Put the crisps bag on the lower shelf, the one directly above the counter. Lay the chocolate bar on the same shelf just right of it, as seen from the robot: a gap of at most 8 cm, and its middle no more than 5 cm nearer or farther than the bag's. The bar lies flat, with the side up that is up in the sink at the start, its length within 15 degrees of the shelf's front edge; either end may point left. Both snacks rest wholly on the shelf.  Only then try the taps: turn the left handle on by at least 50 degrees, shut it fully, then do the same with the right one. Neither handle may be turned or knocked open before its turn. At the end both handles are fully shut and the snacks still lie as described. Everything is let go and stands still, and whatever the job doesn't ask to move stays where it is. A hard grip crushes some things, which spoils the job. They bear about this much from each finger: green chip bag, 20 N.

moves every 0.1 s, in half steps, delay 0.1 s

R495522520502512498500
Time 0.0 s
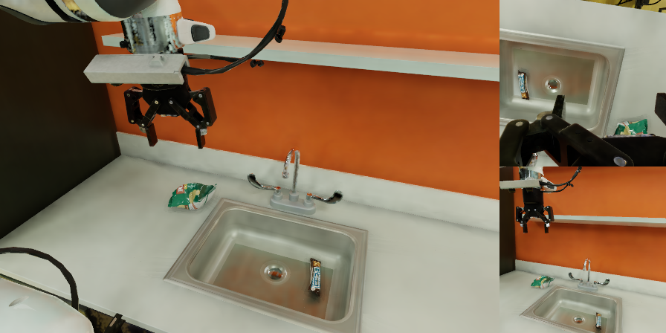C532 R469571380506600501402506520088e420506268

R491542541506524498500
R485578575510544495500
R478604598514558493500
R475624614516570493500
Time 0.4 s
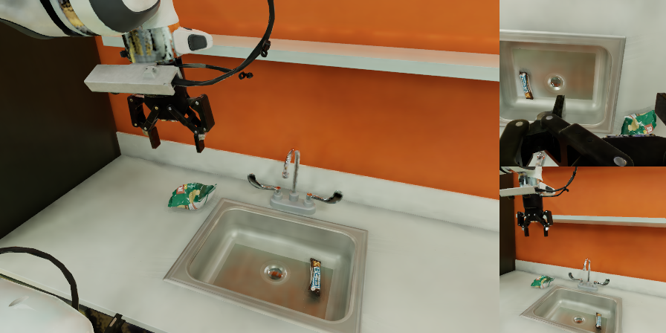C532 R467578388509599504407507536088e420504273

R475632620516574493500
R478634624518578493500
R480634626518578495500
R482632625518580495500
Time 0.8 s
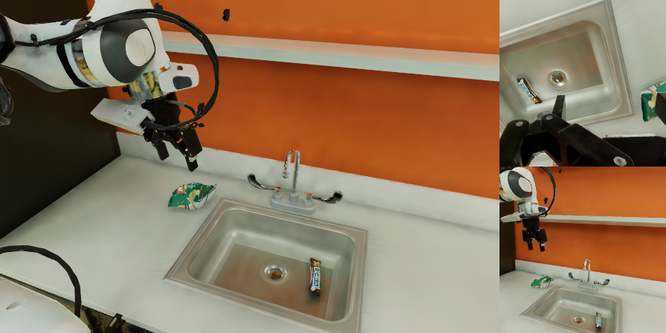C532 R462598406516598509427506568088e422500289

R486632627516578493500
R488630631515578491500
R487628639517578491500
R485626649518578493500
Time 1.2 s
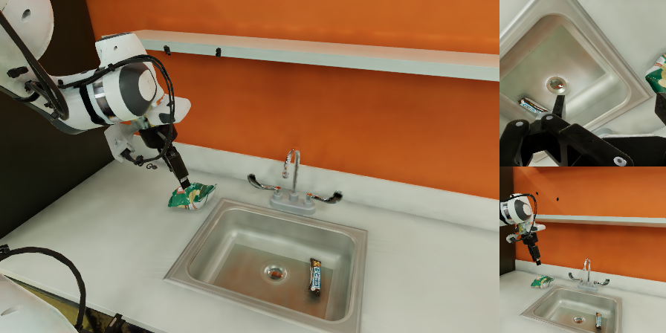C532 R458617421524597509459502591088e428500311

R482624657518578493500
R481620670518576493500
R477614676515572491500
R479600670509566489500
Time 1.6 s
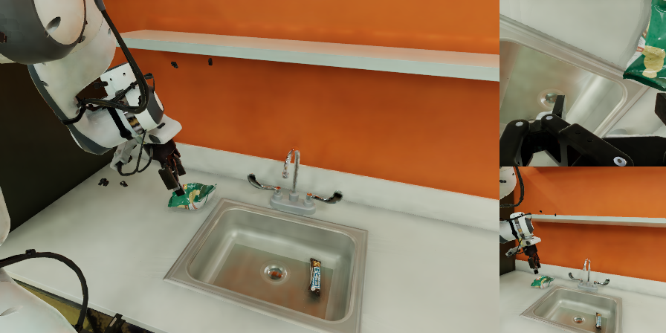C532 R455632438530595508491494599088e437506333

R480586666505560488500
R489562641503548488500
R495544617501538488500
R505524578499524490500
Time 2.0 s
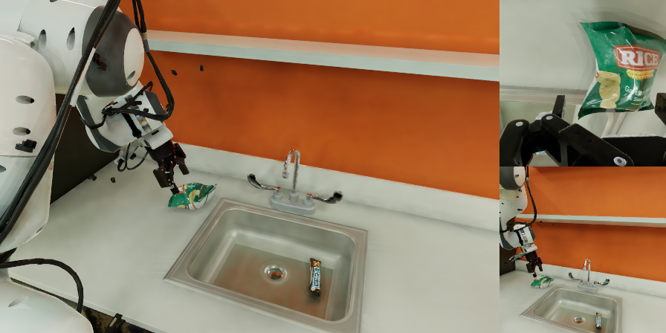C532 R450645460534594502521491597088e441521356

R511510549499514492500
R512500527499508492500
R513494515499506492500
R511492509499504492500
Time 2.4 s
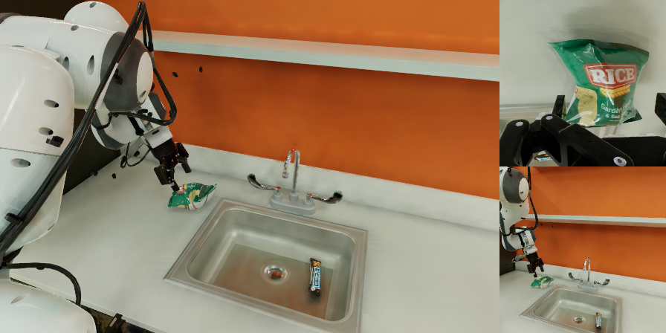C532 R450648465535594500526490596088e440527362

R508494505498502494500
R506496506
R504500504
R504502502
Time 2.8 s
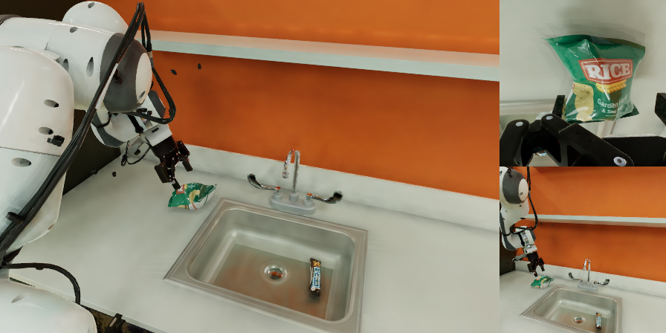C532 R451646466538593499527490596088e440528362

hold
hold
hold
hold
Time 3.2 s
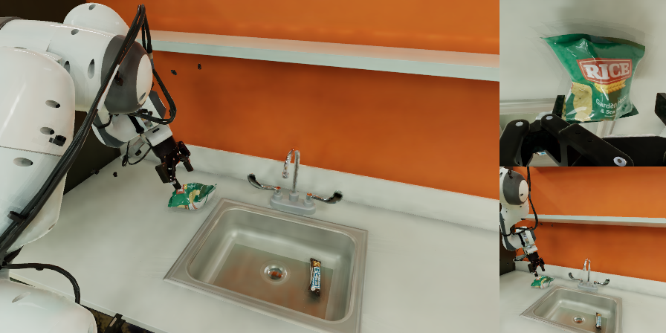C532 R451647466538593499527491596088e440529363

hold
R508520499
R518540499502502500500
R528562498
R532580500
R528582504
R524576506
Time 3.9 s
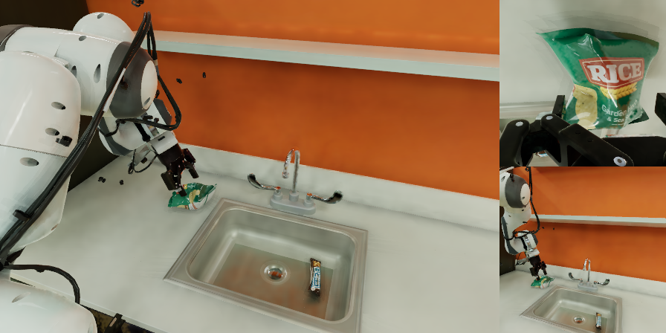C532 R456654464539592497528491596088e441531365

R517562509
R513550513
R505530514506500502500
R501518512
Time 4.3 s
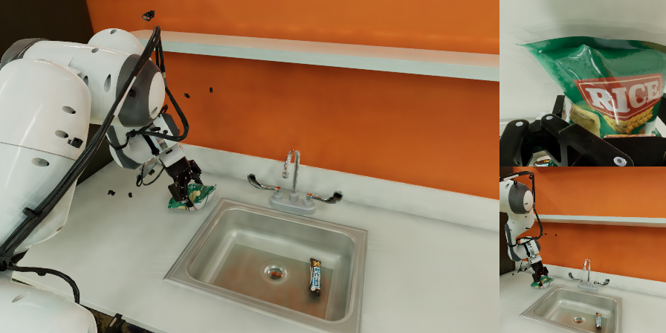C532 R460664464539592497528492596088e442536368

R497508512
R495504512504500504500
R495504510504500504500
R495504508
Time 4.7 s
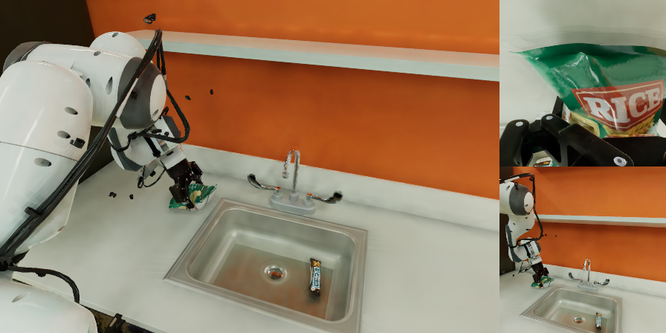C532 R460664465540592497528491595088e442537369

R494506506
R496506504
R498504500
hold
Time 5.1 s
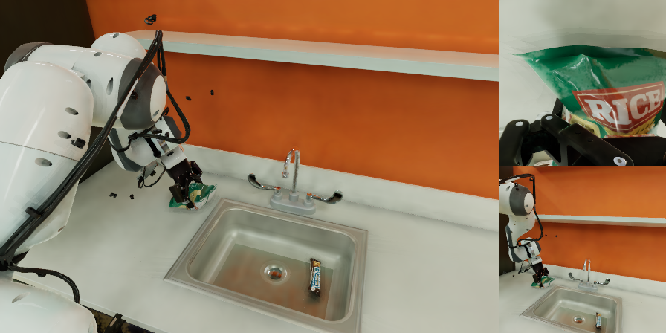C532 R459665465539592499528490595088e442537369

hold
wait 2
R498500498500500500493
R498500498500500500493
R498500498500500500494
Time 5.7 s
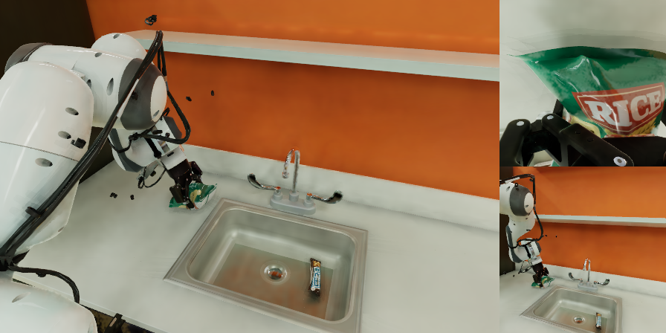C532 R459665466539592499528489595084e442537369

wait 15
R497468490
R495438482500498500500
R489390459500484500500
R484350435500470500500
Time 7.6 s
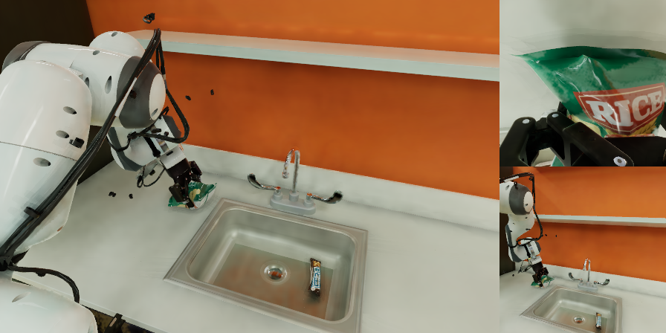C532 R459663465538592499528489595081e442534367

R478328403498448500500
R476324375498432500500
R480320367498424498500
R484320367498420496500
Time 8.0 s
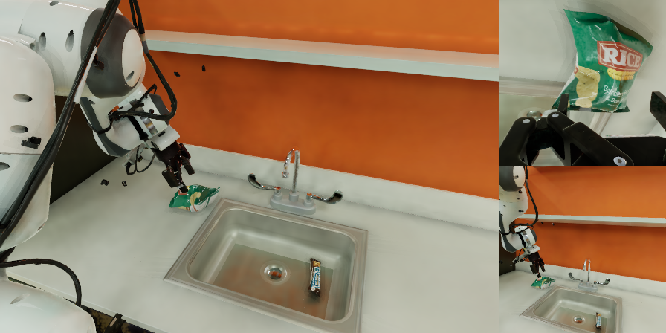C532 R454639456536593511500489599081e439517351

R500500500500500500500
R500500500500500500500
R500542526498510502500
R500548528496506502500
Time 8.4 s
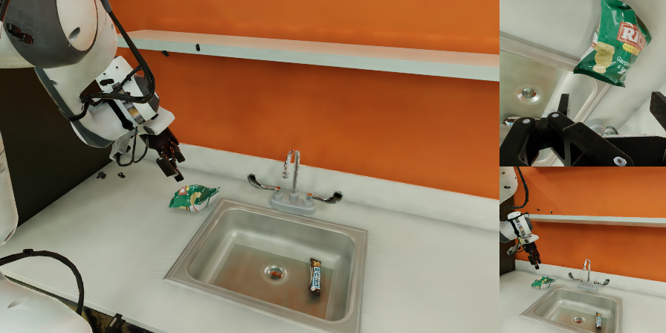C532 R453629448534593515490488599081e436507337

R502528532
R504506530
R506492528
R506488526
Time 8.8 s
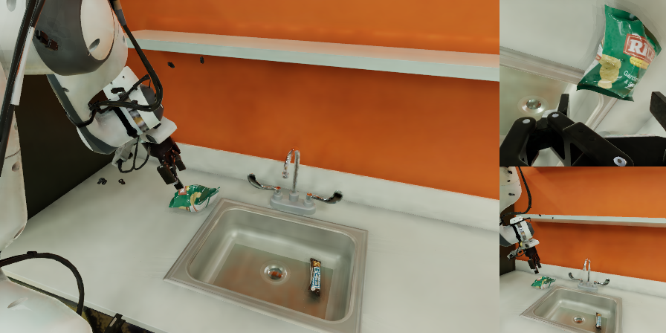C532 R452634449533594513492489599081e438510341

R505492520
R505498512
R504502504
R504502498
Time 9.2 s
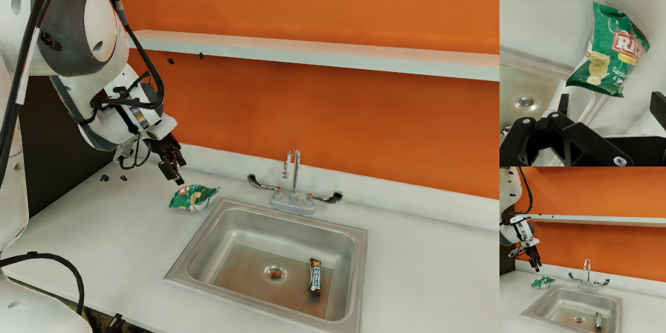C532 R453632452534593515491488599081e438510342

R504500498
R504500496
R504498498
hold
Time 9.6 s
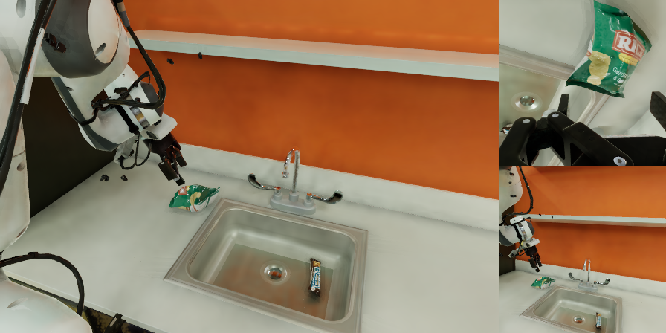C532 R453633453534593514491489599081e438511343

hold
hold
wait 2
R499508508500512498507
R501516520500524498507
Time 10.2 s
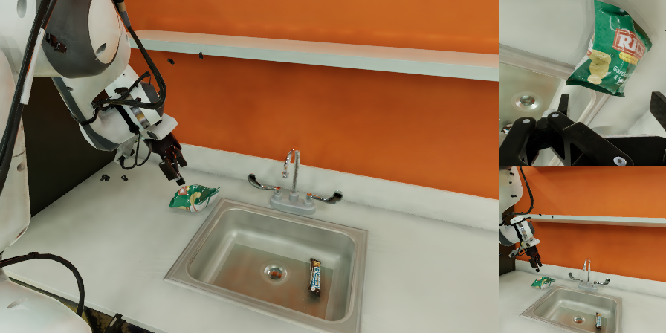C532 R453633452535593513493489599082e439511344

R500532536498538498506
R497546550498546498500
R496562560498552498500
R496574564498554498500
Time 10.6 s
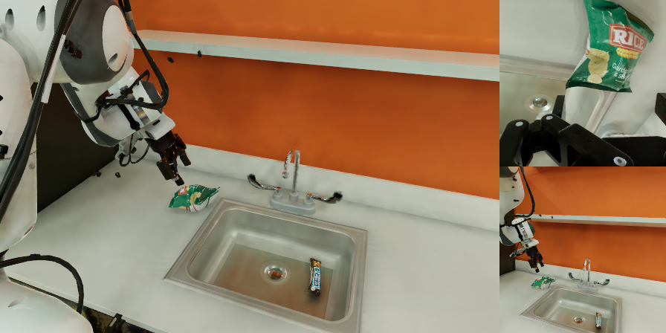C532 R454635455538592506510489599088e439515348

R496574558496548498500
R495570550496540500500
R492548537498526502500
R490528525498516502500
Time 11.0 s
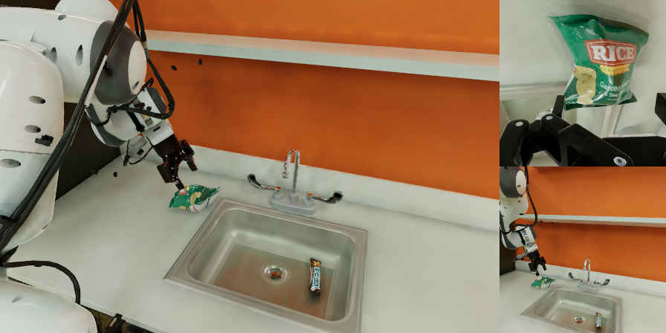C532 R455644461541591497531489594088e439524360

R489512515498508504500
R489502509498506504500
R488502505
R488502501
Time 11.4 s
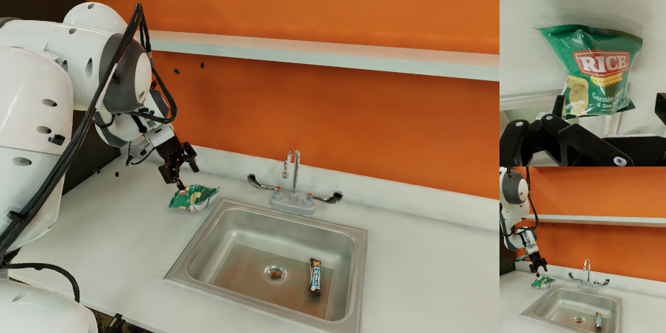C532 R455646464540592495536489593088e439528363

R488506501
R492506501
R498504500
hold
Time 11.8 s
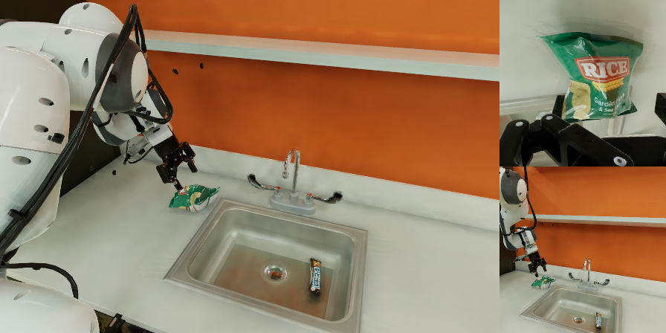C532 R453647464539592494537490592088e438528363

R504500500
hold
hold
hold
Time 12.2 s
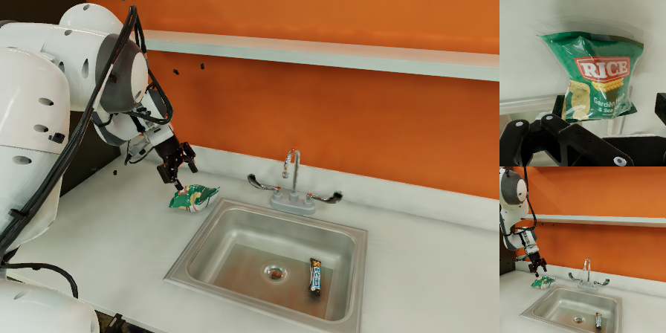C532 R454647464539592494537491593088e438529364

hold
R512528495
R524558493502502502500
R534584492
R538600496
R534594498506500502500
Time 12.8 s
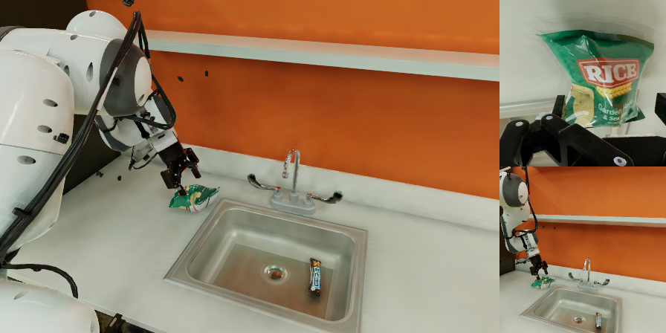C532 R457653463539592492538492592088e439531365

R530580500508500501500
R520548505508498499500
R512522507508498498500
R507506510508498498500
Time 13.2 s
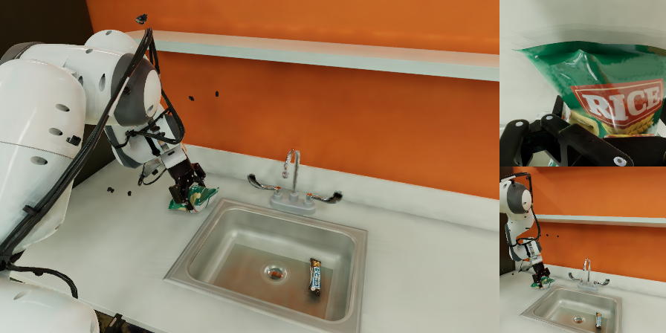C532 R461665461537593491538494592088e440536369

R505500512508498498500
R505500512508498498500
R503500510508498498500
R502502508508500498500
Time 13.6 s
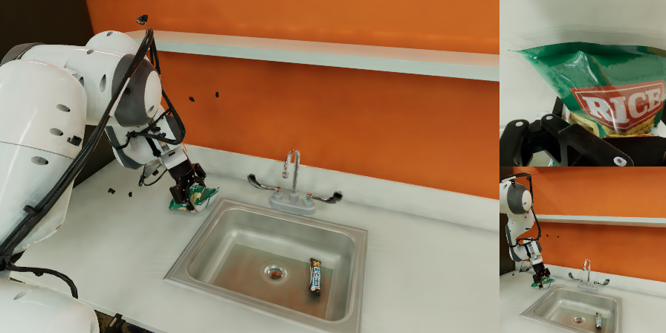C532 R461665462538592493537492592088e441536369

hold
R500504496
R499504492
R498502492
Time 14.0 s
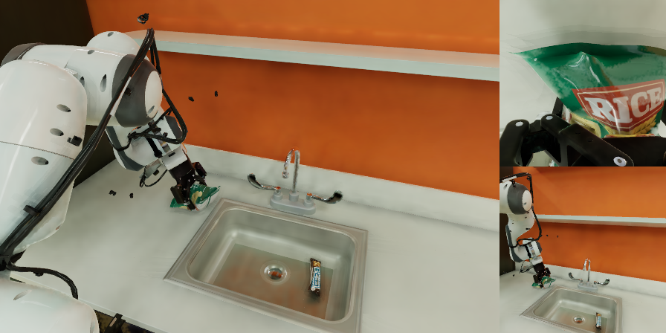C532 R462665463539592495538489592088e441536369

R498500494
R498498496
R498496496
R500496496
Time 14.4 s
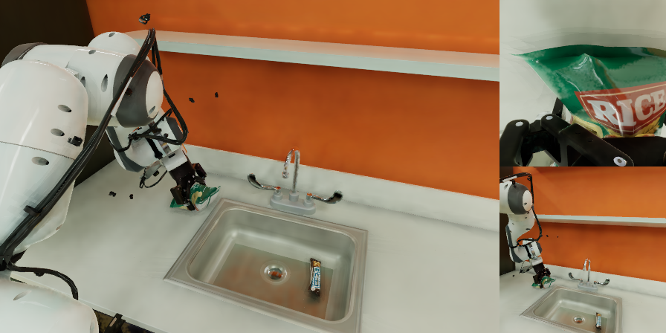C532 R461666463538592495538489592088e441536369

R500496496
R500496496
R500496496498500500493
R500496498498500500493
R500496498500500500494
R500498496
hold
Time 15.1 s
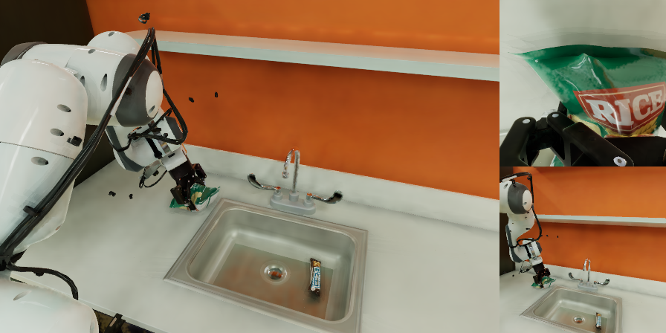C532 R461665462538592495538489592081e441536368

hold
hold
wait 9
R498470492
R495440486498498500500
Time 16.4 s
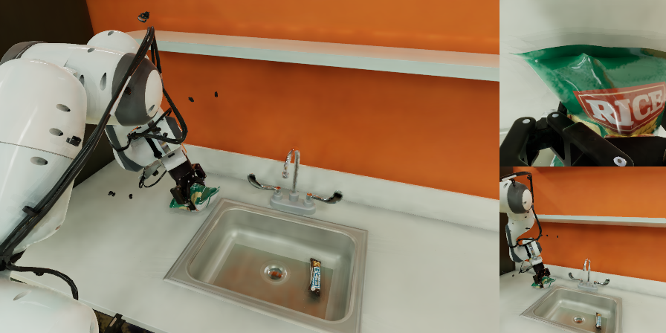C532 R461665462538592495538489592081e441535368

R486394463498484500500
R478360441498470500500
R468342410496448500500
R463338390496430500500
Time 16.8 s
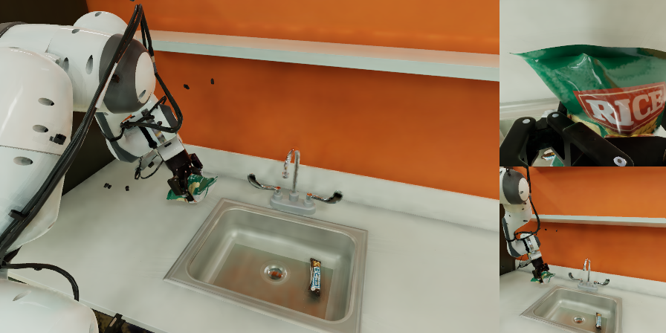C532 R460652460539592499529488595081e440527361

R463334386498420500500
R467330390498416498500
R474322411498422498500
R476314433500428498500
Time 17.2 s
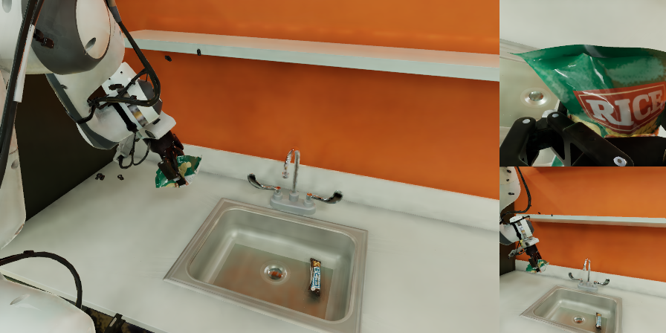C532 R454628449537592513492489599081e436508338

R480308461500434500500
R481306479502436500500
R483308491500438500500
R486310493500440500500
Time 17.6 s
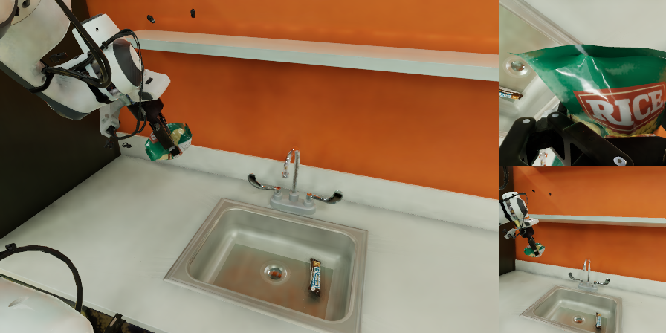C532 R451596443530592527456488589081e428500313

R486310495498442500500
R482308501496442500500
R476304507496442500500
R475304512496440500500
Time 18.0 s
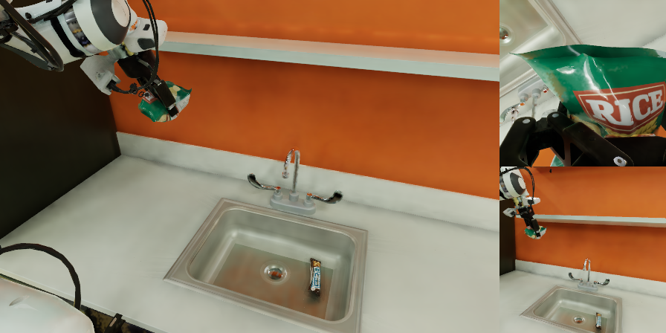C532 R450568441523591535433489573081e425499300

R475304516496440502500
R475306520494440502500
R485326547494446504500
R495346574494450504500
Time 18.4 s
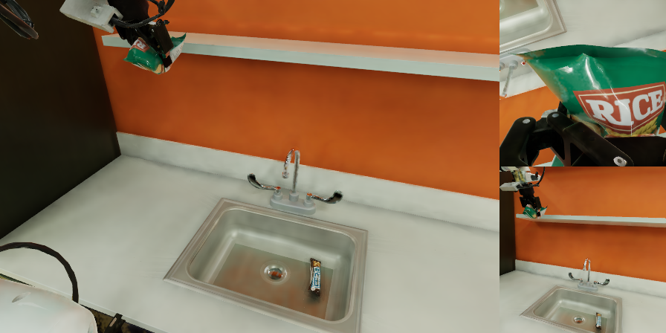C532 R448544441515591540417489555081e426499297

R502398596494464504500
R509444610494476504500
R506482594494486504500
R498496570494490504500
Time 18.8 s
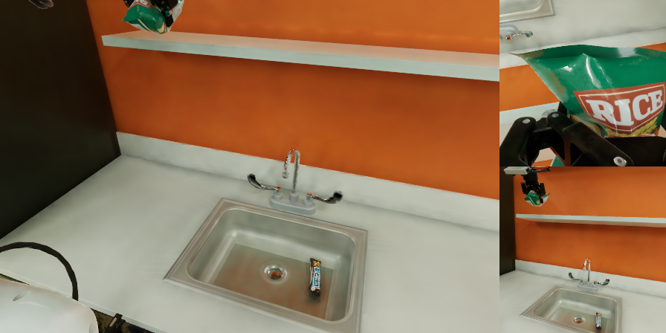C532 R450527450509591541410490542081e429499305

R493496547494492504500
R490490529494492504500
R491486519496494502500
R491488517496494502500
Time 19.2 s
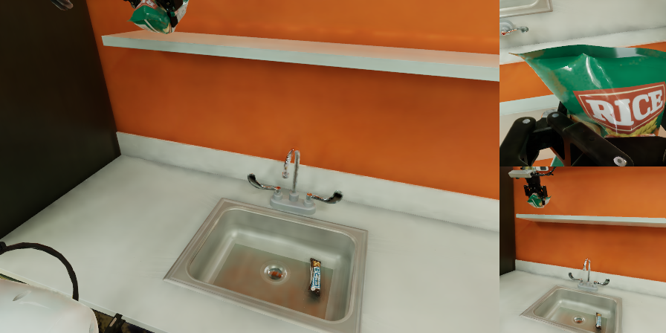C532 R450529453508591540409490541081e430499311

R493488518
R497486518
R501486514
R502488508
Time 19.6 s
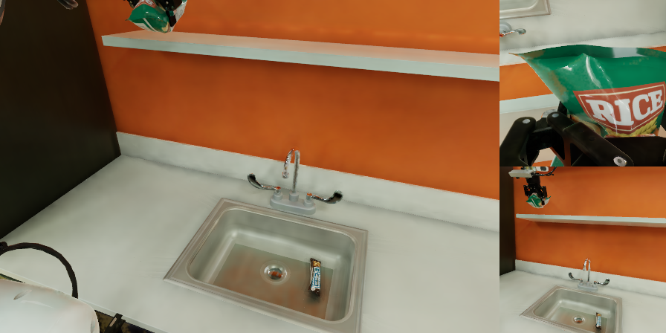C532 R449528455506592539408490539081e431499314

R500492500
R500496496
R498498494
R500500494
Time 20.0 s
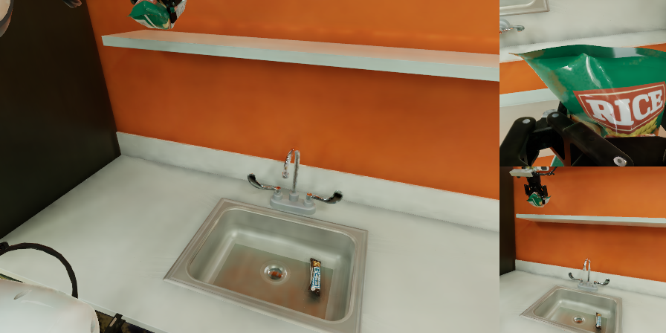C532 R449527456506592539408489539081e431500315

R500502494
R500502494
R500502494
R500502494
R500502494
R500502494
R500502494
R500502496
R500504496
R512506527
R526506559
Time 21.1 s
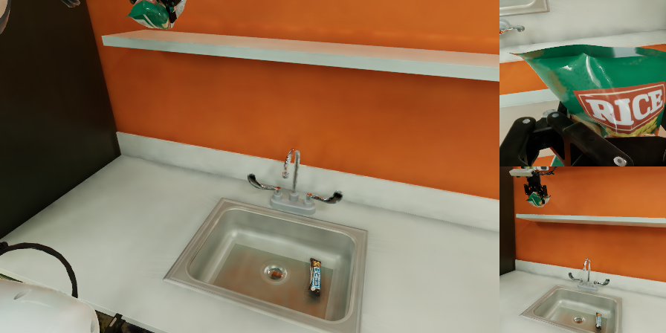C532 R449527456506592539408490539081e431500316

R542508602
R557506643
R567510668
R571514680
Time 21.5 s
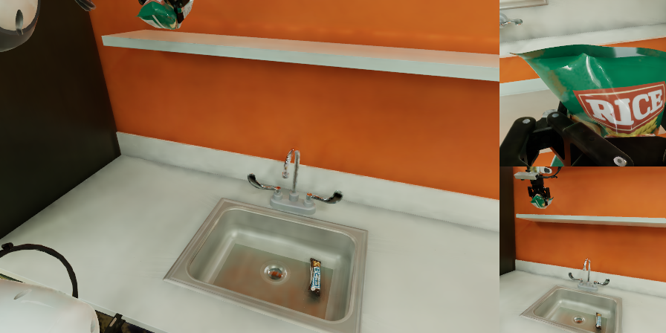C532 R454528467506592539409489539081e434503326

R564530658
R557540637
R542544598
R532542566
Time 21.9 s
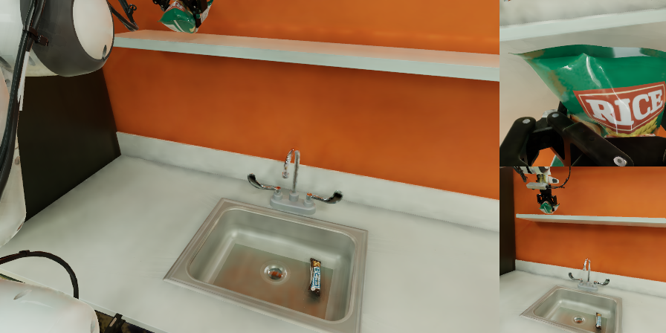C532 R460534483505592538409489539081e437511344

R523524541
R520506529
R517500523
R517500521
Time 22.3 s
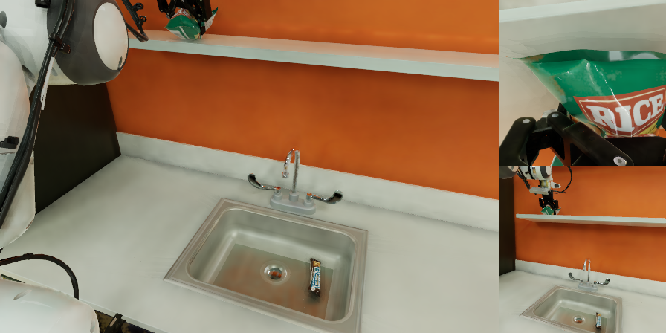C532 R461538487505592538409489539081e439515349

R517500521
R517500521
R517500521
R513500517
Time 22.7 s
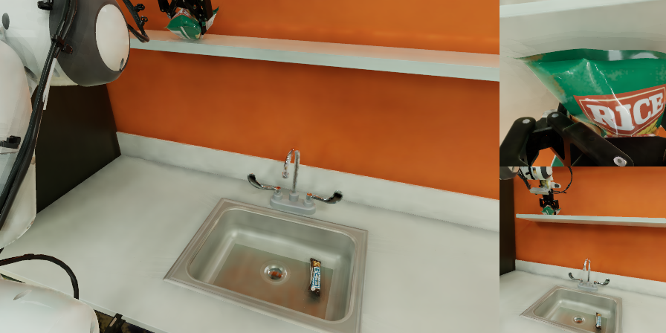C532 R462538488505592538409489539081e439516350

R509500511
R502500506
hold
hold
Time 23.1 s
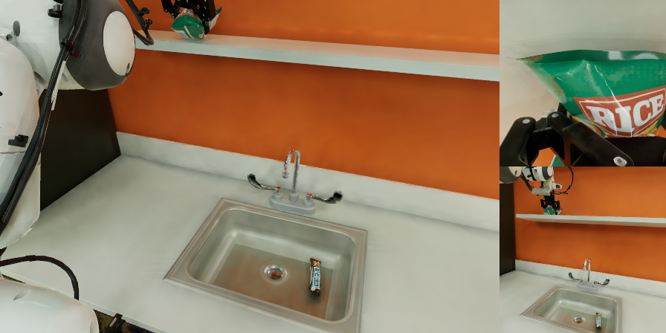C532 R463539490506592539408490539081e439517352

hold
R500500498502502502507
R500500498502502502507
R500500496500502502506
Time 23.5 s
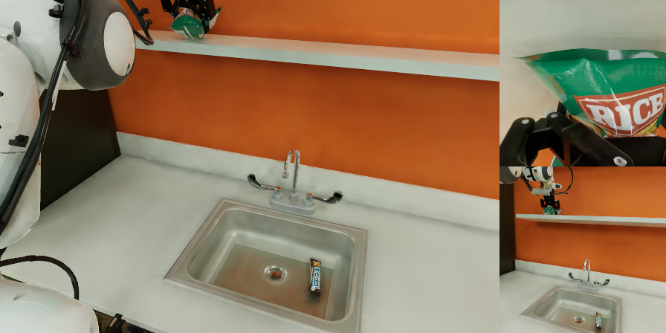C532 R463538491506591540408489539088e439517352

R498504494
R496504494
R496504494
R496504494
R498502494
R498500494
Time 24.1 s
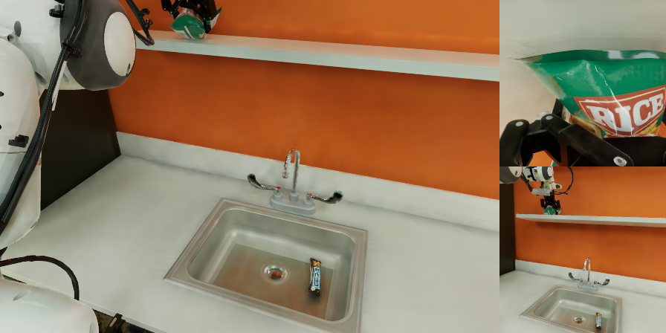C532 R463538491506592540409489539088e440517352

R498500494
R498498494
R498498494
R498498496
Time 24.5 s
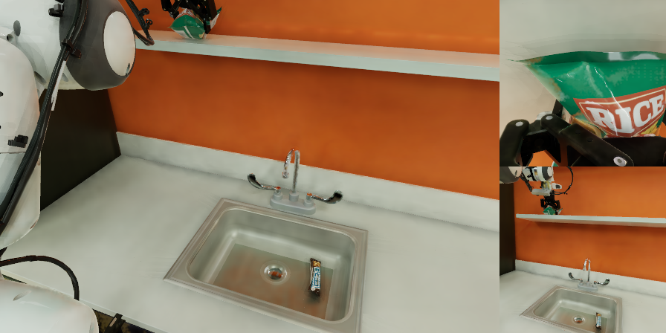C532 R463539490506592540409489539088e440517352

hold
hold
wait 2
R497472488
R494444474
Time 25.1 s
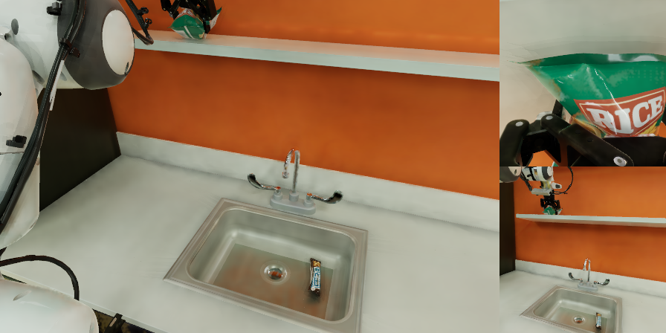C532 R463538490506592539409489539088e439517351

R489414451
R482394431
R468420408
R467454416
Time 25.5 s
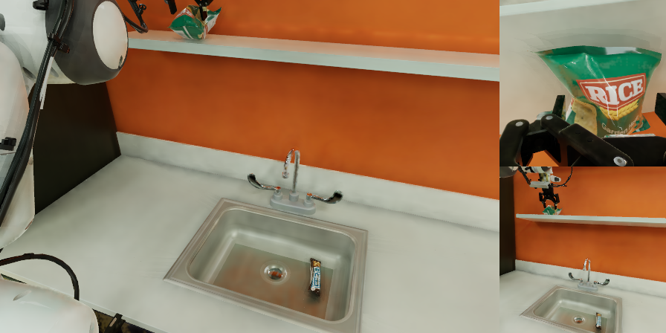C532 R462527483506591540409489539088e438514347

R451494387
R441536363
R434562342502500502500
R450610349506498502500
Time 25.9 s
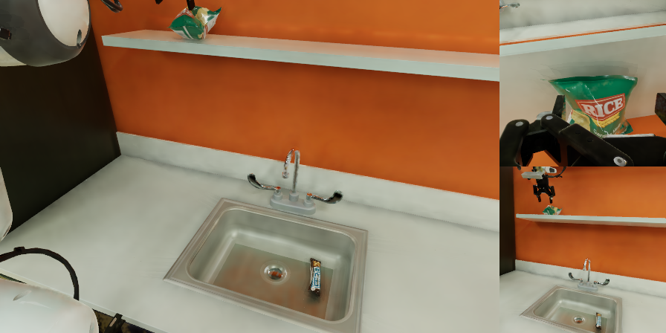C532 R456522470506591541409488539088e435505331

R467676356502498504500
R495762384496496506500
R517830413491496509500
R530856434489494509500
